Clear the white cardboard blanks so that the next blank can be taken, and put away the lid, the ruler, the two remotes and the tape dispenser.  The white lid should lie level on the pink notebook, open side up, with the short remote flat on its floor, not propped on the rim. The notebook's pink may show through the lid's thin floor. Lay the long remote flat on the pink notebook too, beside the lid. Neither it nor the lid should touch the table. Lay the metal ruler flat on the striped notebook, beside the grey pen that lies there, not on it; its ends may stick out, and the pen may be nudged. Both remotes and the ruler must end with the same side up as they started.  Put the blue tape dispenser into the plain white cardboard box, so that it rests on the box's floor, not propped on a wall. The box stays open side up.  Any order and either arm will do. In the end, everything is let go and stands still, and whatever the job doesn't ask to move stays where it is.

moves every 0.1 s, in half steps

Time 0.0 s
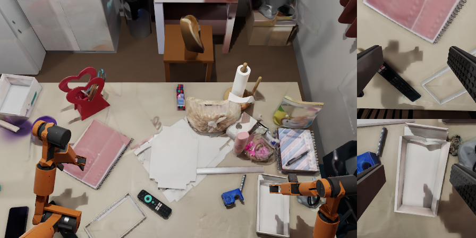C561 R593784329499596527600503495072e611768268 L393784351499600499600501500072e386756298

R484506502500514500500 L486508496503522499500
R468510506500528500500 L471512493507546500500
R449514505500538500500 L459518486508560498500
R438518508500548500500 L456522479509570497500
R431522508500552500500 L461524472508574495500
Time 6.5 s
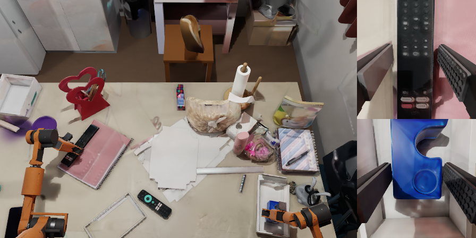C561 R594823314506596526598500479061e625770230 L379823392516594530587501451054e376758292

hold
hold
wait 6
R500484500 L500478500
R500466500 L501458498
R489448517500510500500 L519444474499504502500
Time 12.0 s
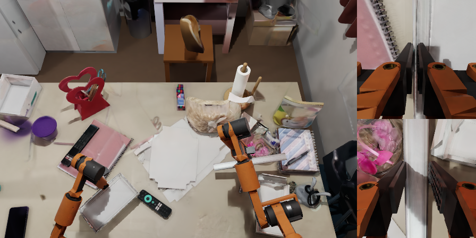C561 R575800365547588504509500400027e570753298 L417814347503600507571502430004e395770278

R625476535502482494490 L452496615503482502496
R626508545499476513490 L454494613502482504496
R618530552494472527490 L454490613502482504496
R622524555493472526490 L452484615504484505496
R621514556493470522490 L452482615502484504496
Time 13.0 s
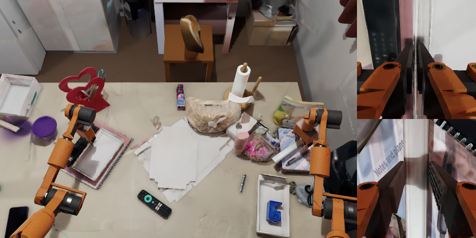C561 R633810390524596515555499417027e611744302 L395819397496599510586509450004e391742313

R514544504 L498538506
R503534499 L501524503
R500524500 L500520500
R500512500500500500516 L502510501500500500514
R500504500500500500516 L502502501500500500514
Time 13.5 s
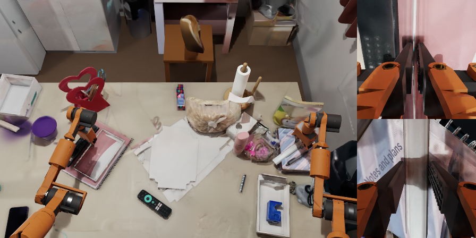C561 R635816391524596515556500417033e611744302 L395824398496599510587509451009e392742313

R499500502500500500513 L500500500500500500512
hold
hold
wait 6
R499484497 L501478498
R499468497 L501456498
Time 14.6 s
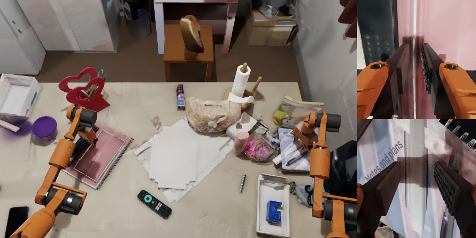C561 R634815391523596515556499417041e611745302 L395822398496599510587509451015e392742313

R496444488 L528446475501516498500
R495426478 L554440449502532497500
R492422461500500500522 L573466428502542497508
R486422448500500500522 L585488417503548495508
R486442451500500500526 L590498413502552494516
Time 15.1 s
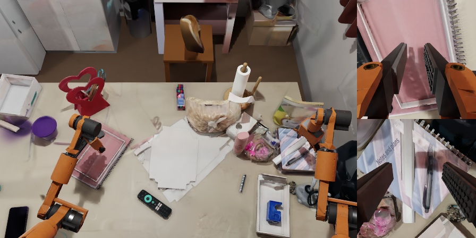C561 R631794382523596516556500417061e614746299 L412810382503599513564508424023e392754302

R490464460500500500515 L589506410502552494513
R494482480500500500509e493508496 L590504413502552494519
R499496497e489502502 L591502411500554493513
L589500410499558490519
L588498411498560489514
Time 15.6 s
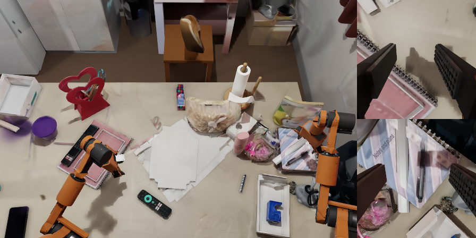C561 R630791378523596515555500417071e614747297 L437810359517598508516506401049e393763291

L587494413495562490519
L588490414495566490513
L588490414494568487509
L588490414491568487500
L570494431491554492500
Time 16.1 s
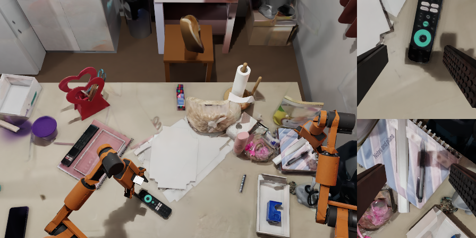C561 R630791378523596515556500417071e614747297 L461808336527595488455501411064e396763291

L553496446493542493500
L527498472495522497500
L508500495
hold
hold
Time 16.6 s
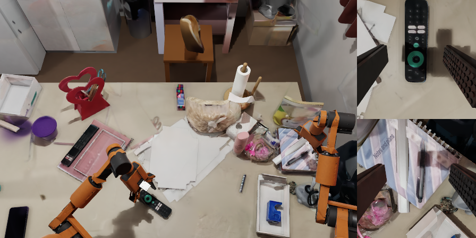C561 R630791378523596515556500417071e614747297 L466808330527594481442500418064e399762293

hold
L506526494501498498500
L514552490499496497500
L512560489
L507558493
L504546498
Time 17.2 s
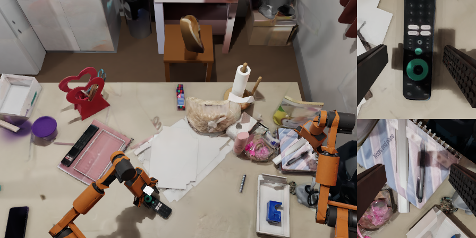C561 R630791378523596515556500417071e614747297 L469820329529594481444501417064e399765288

L501534498
L499524497
L498516499
L499508502500500500466
L500502500500500500466
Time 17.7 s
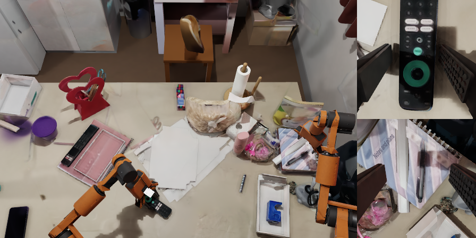C561 R630791378523596515556500417071e614747297 L469825329529594481444501417049e399766287

L500502500500500500475
L500500500500500500488
L500500500500500500488
L500500500500500500488
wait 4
L499478502
L496456502
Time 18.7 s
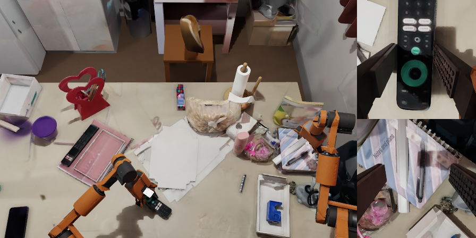C561 R630791378523596515556500417071e614747297 L468822328528594481444500417043e398766287

L468444527500478500490
L441442550500456500490
L418466568500442500490
L405490577500434500490
L401500579502430501490
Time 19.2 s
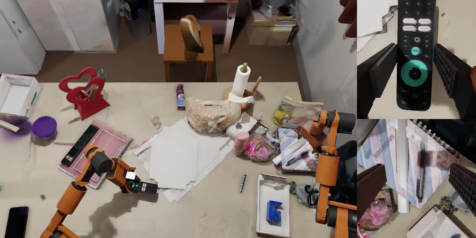C561 R630791378523596515556500417071e614747297 L450813345534594496490500401043e392766285

L404502579502428501490
L405494577500428500490
L406488575500428500490
L406482575500430500490
L404476579501432498490
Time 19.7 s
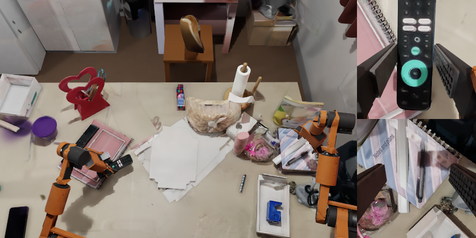C561 R630791378523596515556500417071e614747297 L423810366528594519557500418043e390767283

L403482580503432499490
L404490579502432501490
L431524555500452500490
L459558533500474500490
L481556514500488500490
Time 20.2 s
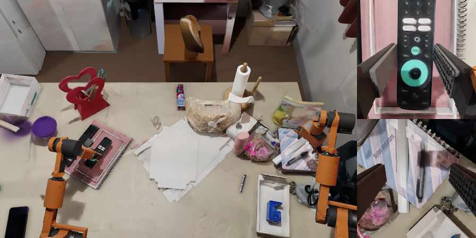C561 R630791378523596515556500417071e614747297 L404816381517594529587500450043e392766285

L495544504
L500530500
L500520500
L500510500500500500514
L500502500500500500512
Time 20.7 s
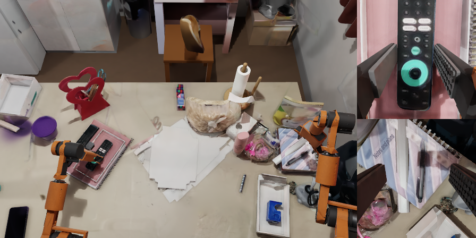C561 R630791378523596515556500417071e614747297 L404822381517594530587500451048e392767283

L500500500500500500509
hold
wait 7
L499474497
L500448493
L500418471500500500510
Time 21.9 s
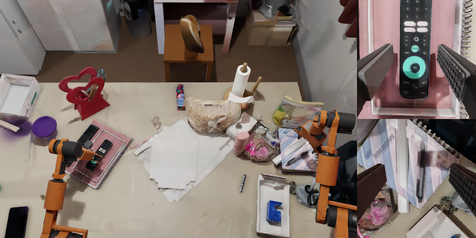C561 R630791378523596515556500417071e614747297 L404814379516594530587500451053e392767284

L499394447500500500510
L497414441500500500517
L499438442500500500513
L499470468500500500509
L500494493
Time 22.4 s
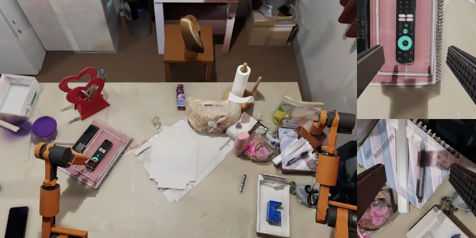C561 R630791378523596515556500417071e614747297 L403797367516594530587500451070e393767283

hold
hold
hold
hold
hold
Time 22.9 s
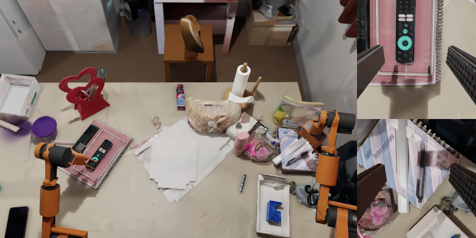C561 R630791378523596515556500417071e614747297 L404797367516594530587500451070e393767283

hold
hold
hold
hold
hold
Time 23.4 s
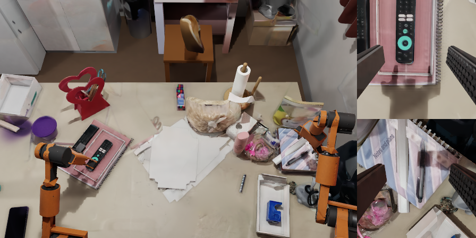C561 R630791378523596515556500417071e614747297 L404797367516594530587500451070e393767283

hold
hold
hold
hold
hold
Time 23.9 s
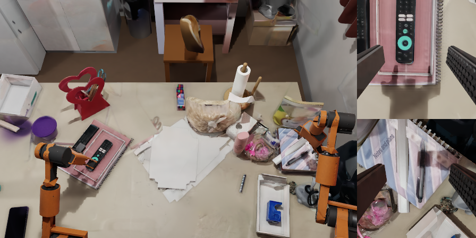C561 R630791378523596515556500417071e614747297 L404797367516594530587500451070e393767283

done
